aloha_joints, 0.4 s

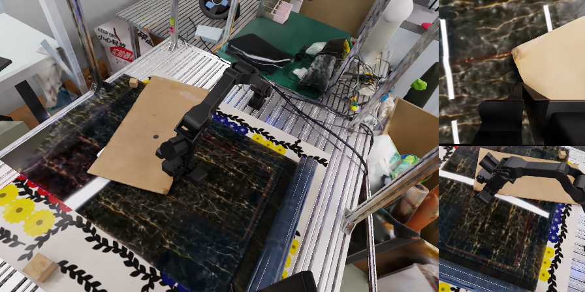R joints -7 138 111 -41 -1 0, 546 -70 16, 37 -4 -93, -12 -99 0, 0. Camera 891 190 797, -57 -21 -79, -50 86 13
[-0.130, 2.415, 1.932, -0.709, -0.010, -0.007, 0.00]

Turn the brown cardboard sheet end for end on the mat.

[-0.173, 2.444, 1.977, -0.704, -0.007, -0.006, 0.00]
